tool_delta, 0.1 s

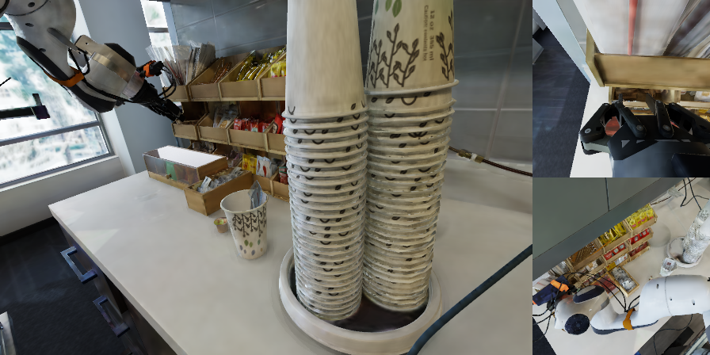R -338 125 954, 44 71 55, 77 1 -63, 56. Camera 331, -4 38 92, 99 11 0

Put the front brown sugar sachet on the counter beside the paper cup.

R502496507501500499496
